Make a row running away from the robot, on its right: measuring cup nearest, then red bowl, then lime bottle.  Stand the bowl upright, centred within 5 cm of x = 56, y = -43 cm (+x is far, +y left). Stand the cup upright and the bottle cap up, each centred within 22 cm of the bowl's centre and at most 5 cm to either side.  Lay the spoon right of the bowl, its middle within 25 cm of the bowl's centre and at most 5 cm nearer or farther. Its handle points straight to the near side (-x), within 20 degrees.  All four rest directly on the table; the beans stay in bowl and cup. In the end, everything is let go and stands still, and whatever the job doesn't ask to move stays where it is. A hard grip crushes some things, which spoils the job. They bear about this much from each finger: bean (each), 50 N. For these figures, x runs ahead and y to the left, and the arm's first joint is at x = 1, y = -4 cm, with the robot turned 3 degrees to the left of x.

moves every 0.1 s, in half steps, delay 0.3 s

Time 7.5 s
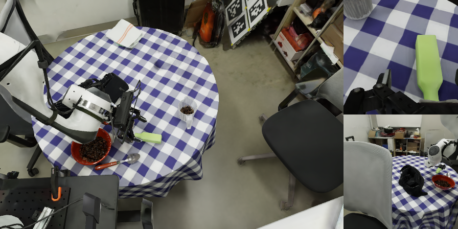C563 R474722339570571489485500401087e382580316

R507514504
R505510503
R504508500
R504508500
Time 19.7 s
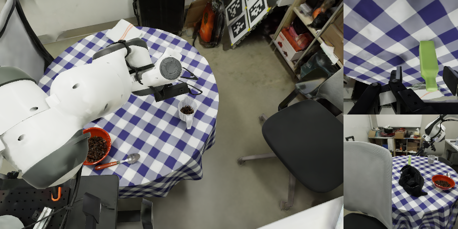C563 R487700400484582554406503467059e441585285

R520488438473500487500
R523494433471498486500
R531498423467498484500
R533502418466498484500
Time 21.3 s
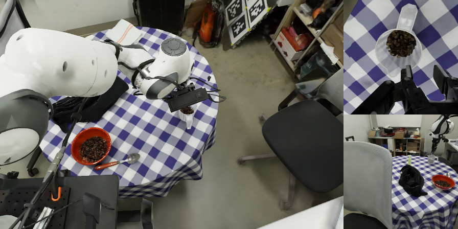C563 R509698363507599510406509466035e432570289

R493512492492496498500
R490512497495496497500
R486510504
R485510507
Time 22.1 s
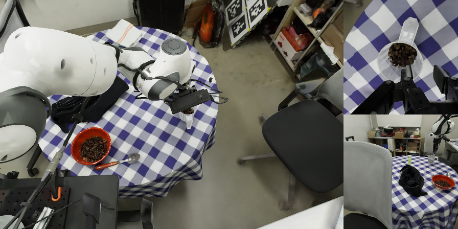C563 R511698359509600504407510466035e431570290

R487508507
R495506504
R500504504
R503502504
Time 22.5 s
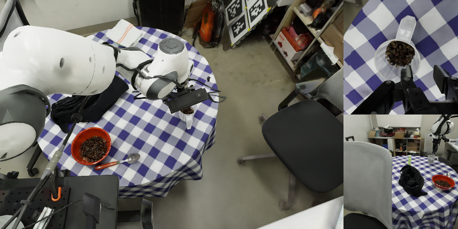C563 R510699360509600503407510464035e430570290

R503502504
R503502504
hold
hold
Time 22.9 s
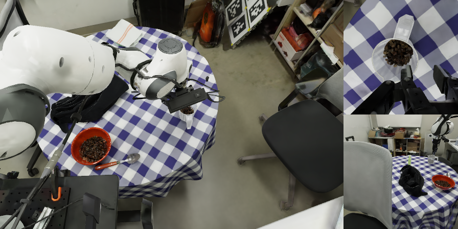C563 R509699360509600503407509464035e430570291

hold
hold
hold
hold
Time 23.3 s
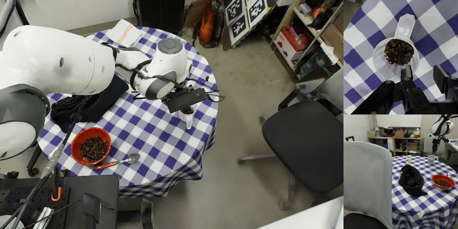C563 R509699360509599503407510464035e430570291

hold
hold
R502518501
R503532499
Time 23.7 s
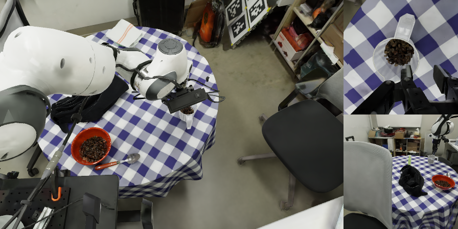C563 R509699360509600504407510464035e431571290

R504554500
R508572502
R511572506
R515568510
R518552512
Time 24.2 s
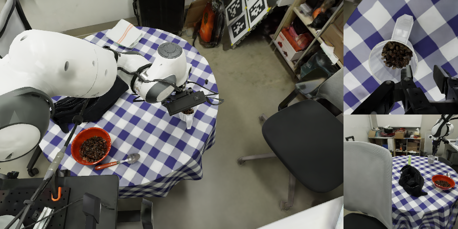C563 R508702360509600504407510464035e431572291

R519536515
R517520514
R516508513
R514502512
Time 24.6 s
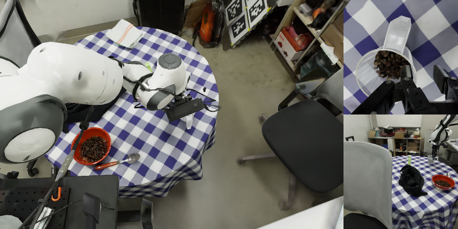C563 R508713359509600503407509464035e433579292

R510500510
R510500508
R508500507
R505502503497500501464
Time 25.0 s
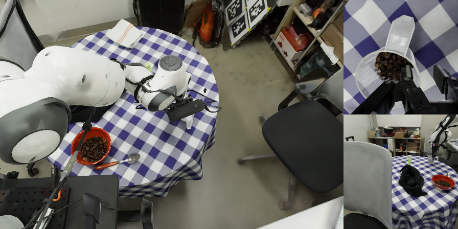C563 R509715359509600504407510464035e433581293

R502502501497500501464
R498502499497500501466
R497500496497500501476
R497498496497500501486
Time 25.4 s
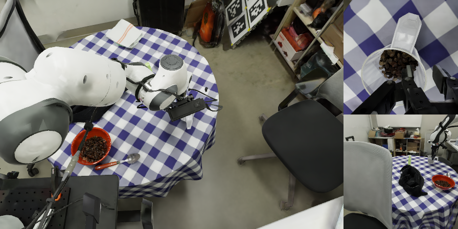C563 R510715361510599504407511464029e434583293

R497498496499500502495
R498480499
R498464499
R498446499
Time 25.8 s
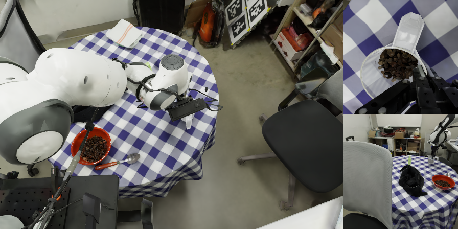C563 R510716361509600504407510464004e434583293

R497430496
R494440494
R491456491
R487474486
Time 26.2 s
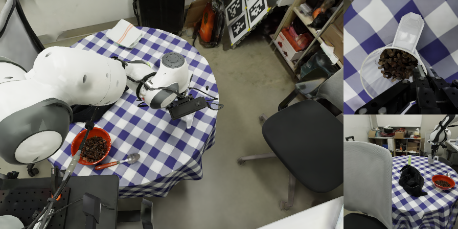C563 R511713361509599504407510464004e434582293

R484486484
R484488484
R485488485
R488486489
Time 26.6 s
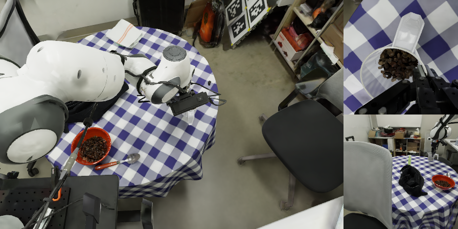C563 R512708362509599504407510464004e433580292

R490490490
R492494493
R496500495
hold
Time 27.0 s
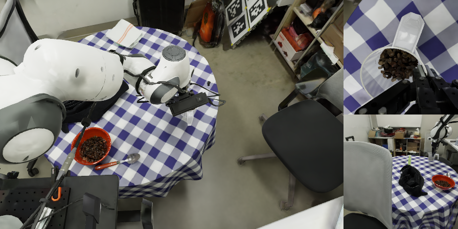C563 R511707361509600503407509464004e433578292

R503504504
R504504505
R504504505
R504504505
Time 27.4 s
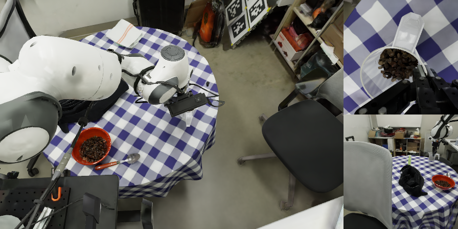C563 R510706360508600503407509464004e432576291

R504504505
R503504504
R503504504
R503504504
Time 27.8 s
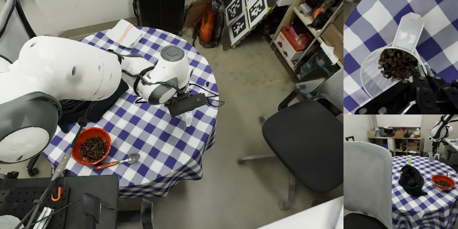C563 R510706360509600503407509464004e432576291

R496504498
R489504494
R474502481
R462500470
R444494456
R431484446497498501496
R418478437
R411472429497496501496
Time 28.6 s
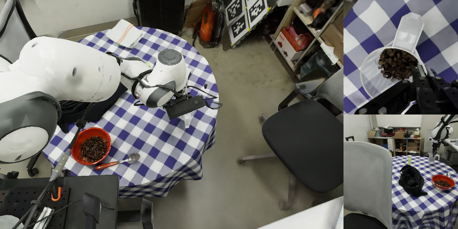C563 R509708359509599504407510464004e432575291

R407472424
R405472419
R420472429
R420476429497498501496
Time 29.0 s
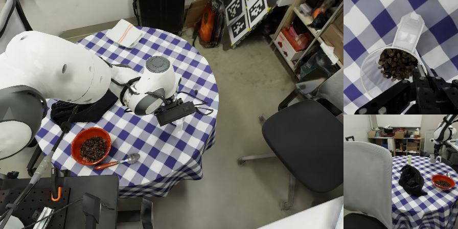C563 R499709352509599504408510463004e429567290

R421478427
R419482426
R419490426500498500496
R426494432
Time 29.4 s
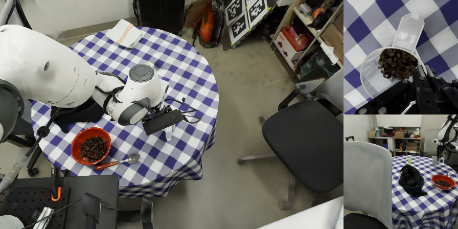C563 R488708343509600504408509461004e426559287

R435498439
R445498450
R464492466
R476496478
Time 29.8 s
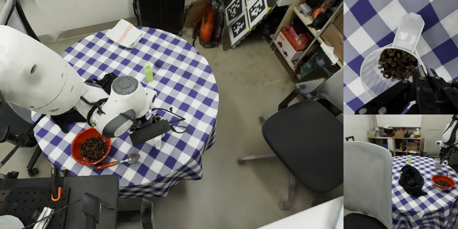C563 R477709334508600504409509460004e423555285

R485500485
R489504487
R491508488
R492512489
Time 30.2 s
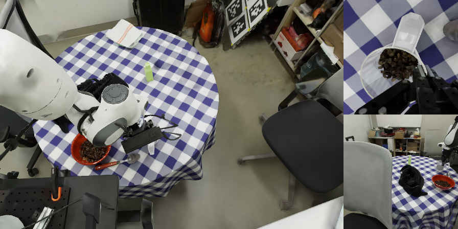C563 R471711330508600504409509460004e422553285

R495514493
R497516494
R499520497
R501516498
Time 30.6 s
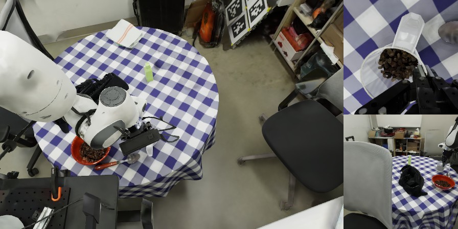C563 R470712328508600504409509459004e423554285

R503510499
R504506500
R505502503
R505502503
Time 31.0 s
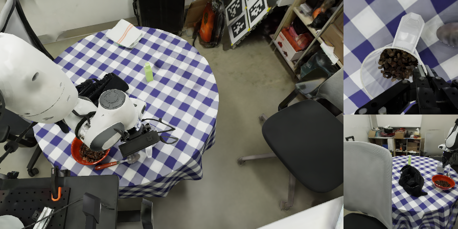C563 R469714328508600504409509459004e423555286

R505502503
R505502503
R505502503
R505502503
R504502500
R503502499
R504502497
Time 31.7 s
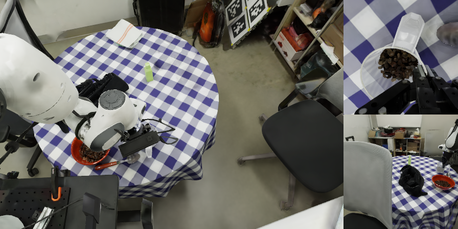C563 R469715328508600504409509460004e423555286

hold
hold
hold
hold
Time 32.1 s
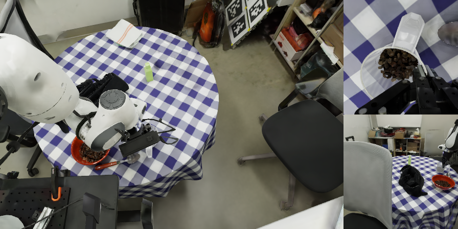C563 R469715328509600504409509460004e423556286

hold
R498498499498498499532
R498498499498498499532
R498498499500500500531
R498500499500500500522
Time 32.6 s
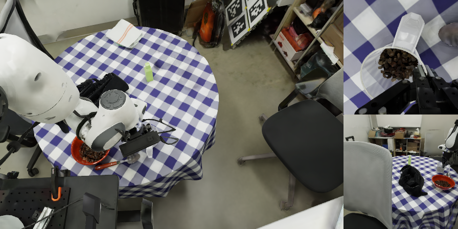C563 R470715328509600504409510460004e423556286

R498500499500500500513
hold
hold
hold
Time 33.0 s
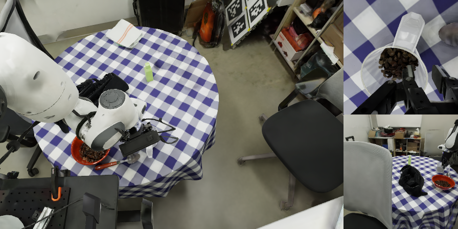C563 R470715328509600504409510460034e423556287

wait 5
R496480498
R496462498
R483428493497504505500
R470398488496508511500
R448402478490516522500
R429416475489524533500
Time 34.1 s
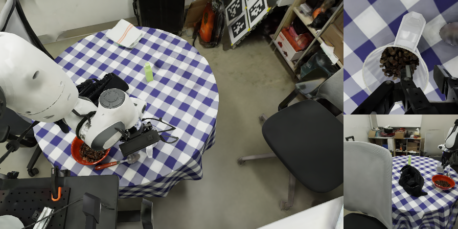C563 R470714329509599504409510460036e422554286

R418446475490530540500
R417474477490532543500
R419496476492532544500
R424510481494532545500
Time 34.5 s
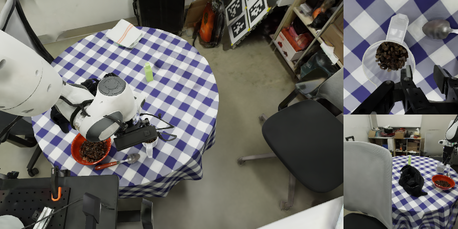C563 R465703327501600499406500467036e418546281

R447508494498524533500
R455512503500520530500
R459516507501520528500
R458518509501518528500
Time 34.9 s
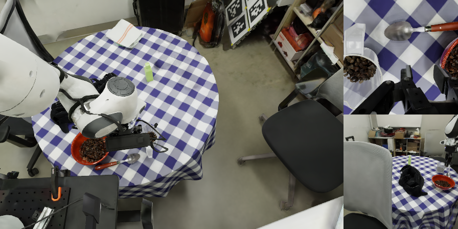C563 R454703322482598495404481482036e419544277

R468514512503514524500
R473512515504512523500
R475508516505512521500
R475506516505510521500
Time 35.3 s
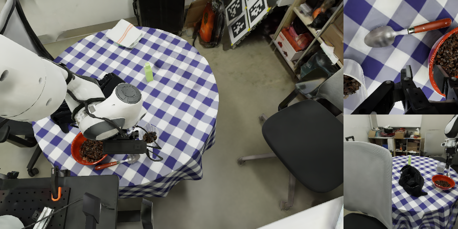C563 R449705320471596495405471491036e422546276

R476506514506510519500
R481504517505508516500
R481504517505508516500
R480504516507508517500
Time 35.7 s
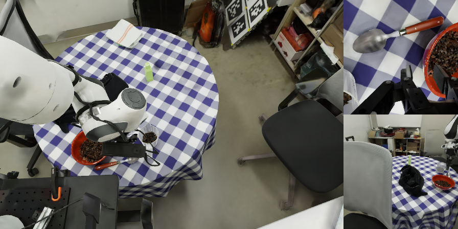C563 R446707319465593496407464497036e425548276

R483500518506506515500
R486498517507504513500
R490496518508502511500
R492494519507502508500
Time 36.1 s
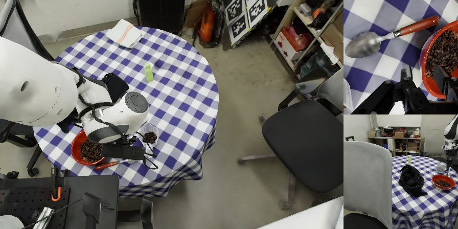C563 R444708319461592497408461500036e426549276

R492494519507500508500
R492494519507500508500
R494496515507500508500
R497498510504500505500
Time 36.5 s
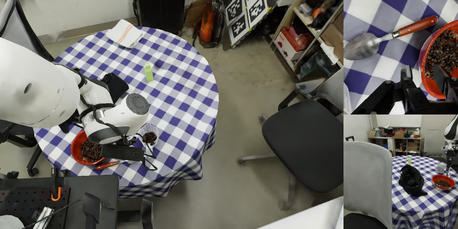C563 R444709319460591497409460501036e427550276

hold
hold
hold
hold
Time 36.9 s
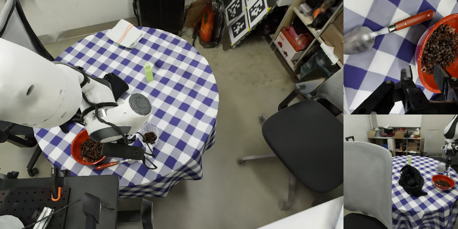C563 R443708321457590500410457501036e428550275

hold
hold
hold
R494512499
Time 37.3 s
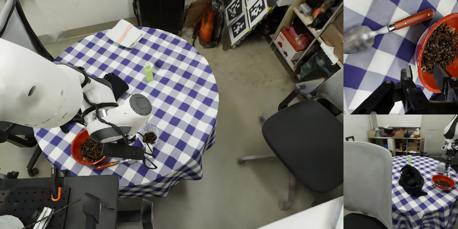C563 R443708321456590500410456500036e428550275

R485526499
R473548499
R466564500
R468570501
R472568501
R481554501
R489540503
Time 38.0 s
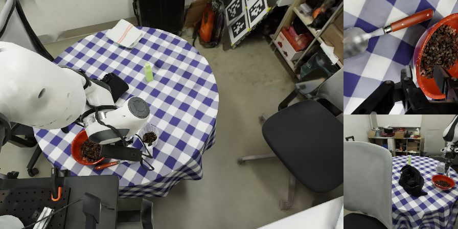C563 R439713321455589500411455501036e430553277

R497526505
R503514506
R506508506
R506506506
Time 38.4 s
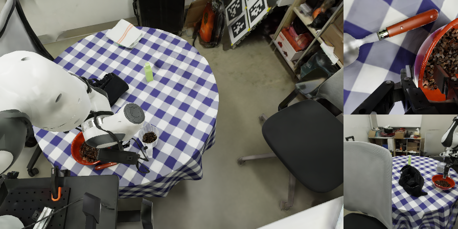C563 R435721321454589499411454501036e432558279

R506506506
R505506503
R504506502502500496464
R500504500501500498464
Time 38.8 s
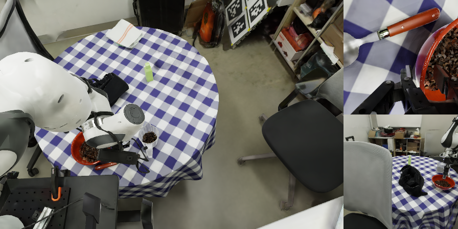C563 R435721321455589499411455501036e432559280

R499504497500500500466
R499502497500500500476
R501500498500500500485
R501498498500500500493
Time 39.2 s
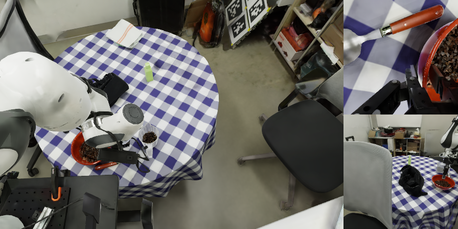C563 R435722322456590500410456500019e432559280

R501482498500498500493
R501464498500498500493
R501446498
R499430497
R495434493
